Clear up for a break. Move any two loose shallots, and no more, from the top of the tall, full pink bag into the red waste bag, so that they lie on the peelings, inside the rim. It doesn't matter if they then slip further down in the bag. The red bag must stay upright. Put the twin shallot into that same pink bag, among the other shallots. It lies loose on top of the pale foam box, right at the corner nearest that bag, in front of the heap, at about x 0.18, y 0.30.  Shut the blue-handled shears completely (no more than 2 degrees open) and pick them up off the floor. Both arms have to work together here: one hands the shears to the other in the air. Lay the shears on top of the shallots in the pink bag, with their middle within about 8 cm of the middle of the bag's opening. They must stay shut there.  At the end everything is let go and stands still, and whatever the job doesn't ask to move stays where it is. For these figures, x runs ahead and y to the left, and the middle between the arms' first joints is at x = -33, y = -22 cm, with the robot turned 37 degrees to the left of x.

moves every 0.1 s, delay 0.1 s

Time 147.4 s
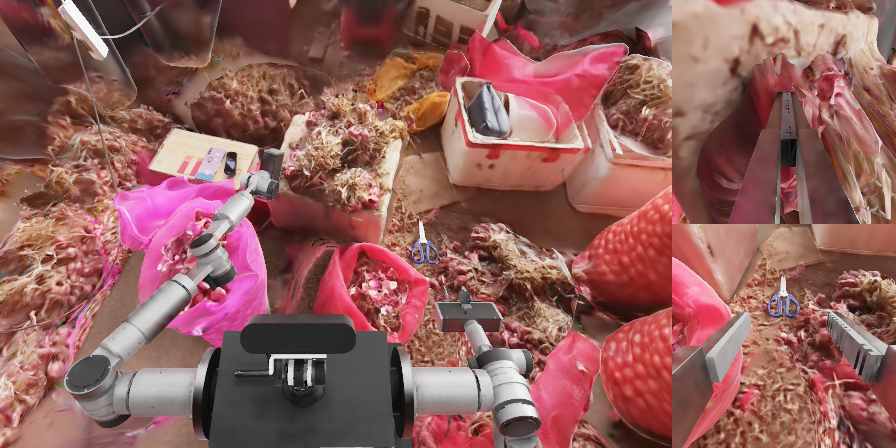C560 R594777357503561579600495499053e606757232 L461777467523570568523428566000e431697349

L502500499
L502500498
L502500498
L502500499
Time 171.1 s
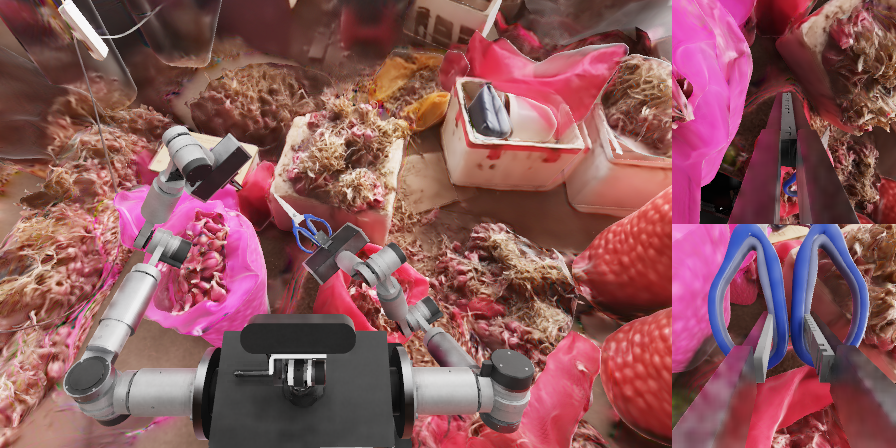C560 R490743381463567565573478565021e551751322 L440714403515594531570467563000e397698356

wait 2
L500499500500500500540
L500499500500500500540
L500499500500500500537
L499500500500500500524e505501500
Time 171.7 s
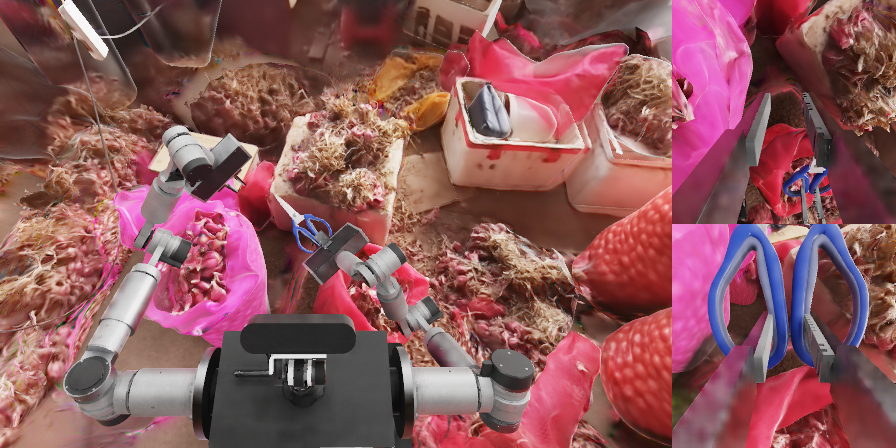C560 R490743381463567565573478565021e551751322 L440714403515594531570468563028e398698356

L500500500500500500511e505502500
hold
hold
hold
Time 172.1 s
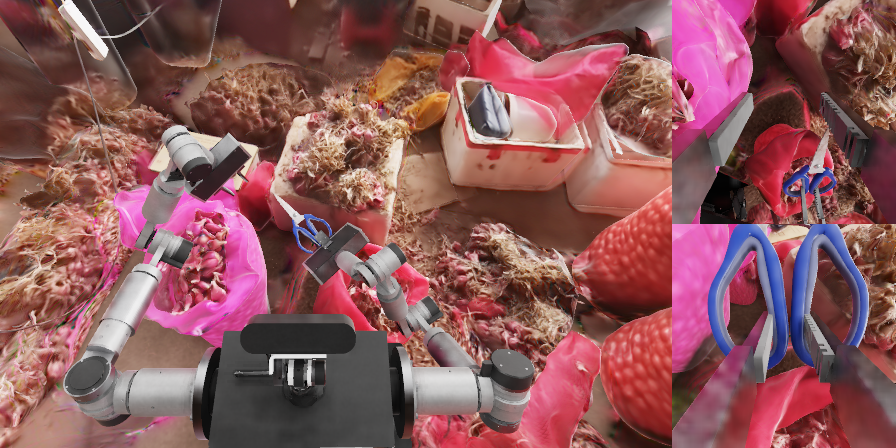C560 R490743381463567565573478565021e551751322 L440714404515594532570467563046e401698356

hold
L509503499499500500500e508499500
L532511497496501500500e524498499
L555518493493501501500e541496496
L565522489492501502500e550495493
L559520486494501503500e546495491
